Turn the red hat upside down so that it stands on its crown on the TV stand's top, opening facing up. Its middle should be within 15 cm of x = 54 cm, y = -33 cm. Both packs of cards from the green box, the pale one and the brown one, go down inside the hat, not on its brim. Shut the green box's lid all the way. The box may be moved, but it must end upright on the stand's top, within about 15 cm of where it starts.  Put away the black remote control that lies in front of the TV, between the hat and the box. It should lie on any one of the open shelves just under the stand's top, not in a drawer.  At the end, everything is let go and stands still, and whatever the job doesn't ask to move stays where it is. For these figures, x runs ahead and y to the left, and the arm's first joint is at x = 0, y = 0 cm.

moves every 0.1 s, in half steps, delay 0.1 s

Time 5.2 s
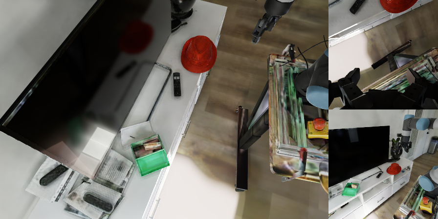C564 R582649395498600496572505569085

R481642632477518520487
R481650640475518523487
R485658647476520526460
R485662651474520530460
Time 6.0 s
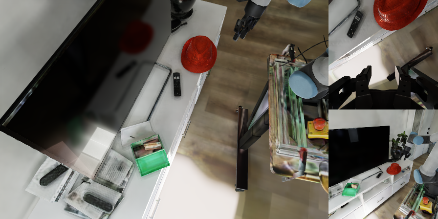C564 R577682428476595480578531554039

R496666652478522540489
R497662646479522538491
R498662644479522541500
R499662645481522542500
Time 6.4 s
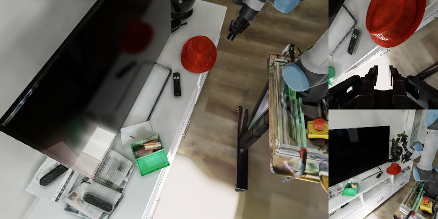C564 R576702447459587474576549544022

R498664647484524546500
R500664648486524547500
R500650634489524544500
R500636621491522540500
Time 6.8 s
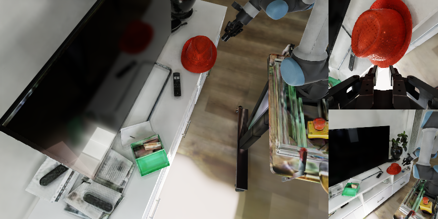C564 R575721464441576473569565533022

R501606592493516532500
R501582570495512524500
R501552543496508516500
R501532525498506508500
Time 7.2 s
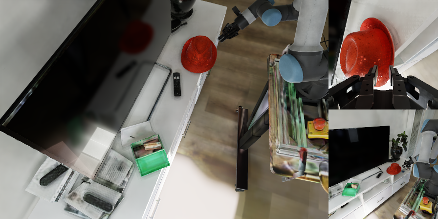C564 R575735477429566475561575526022

R501518512
R502510505
R502506501
hold
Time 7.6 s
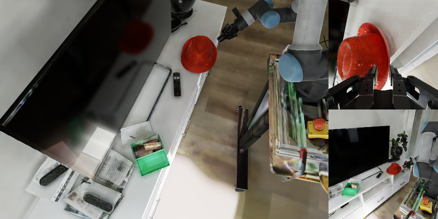C564 R575737479427564477560576525022

hold
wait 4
R495510497
R488520496499498502500
R480538495496498503500
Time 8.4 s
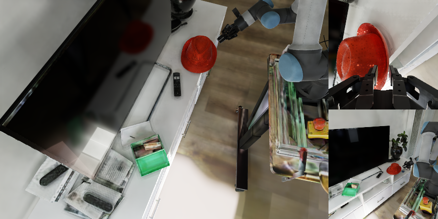C564 R575738479427564477560577524022

R471554495
R466554492496500503500
R462548492
R462534490
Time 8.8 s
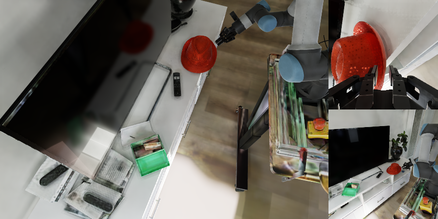C564 R573743478426563475559577523022

R461524489
R464514491
R469510491
R476504495
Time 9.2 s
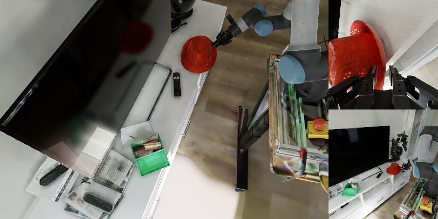C564 R569747477426563475559578522022

R482502496
R487500498
R491500500
R496500500
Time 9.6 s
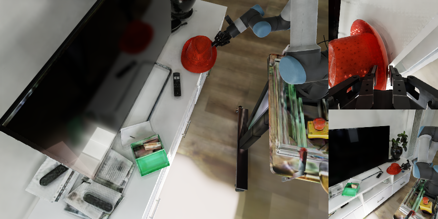C564 R566747476426563475559578522022

R496500500
R497500501501498503478
R497500501501498503478
R497500501499498502478
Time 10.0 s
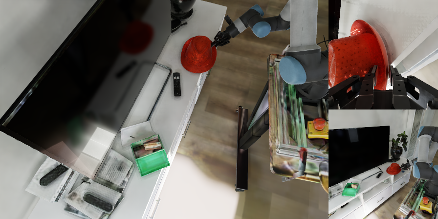C564 R566747477426563475558578523022

hold
R500500500500500500493
hold
hold
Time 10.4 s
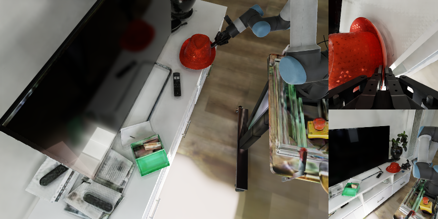C564 R566747477426562475558578523003

hold
R504488497
R506474496
R511448505509502500497
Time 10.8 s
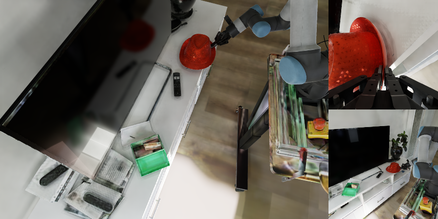C564 R566747477426562475558578523003

R513424513518502500497
R513404540543504504497
R512392562564506505497
R511374590590506507497
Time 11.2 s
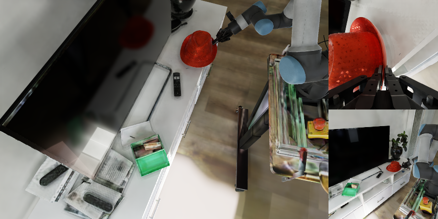C564 R567740478425563480558577528003

R510358610610508508497
R508344623623508508497
R510336628631510510497
R508334623636510510497
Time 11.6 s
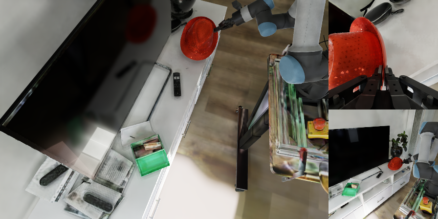C564 R568725490423563509556561556003

R506336617638510511497
R499352596636516514497
R493368577635520516497
R481398538632528523497
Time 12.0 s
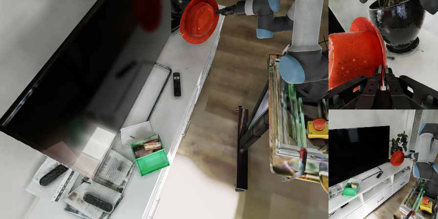C564 R568706504422544544558524578003

R473426505628534530497
R475462456626540534497
R480492414624546537497
R500524375628546530497
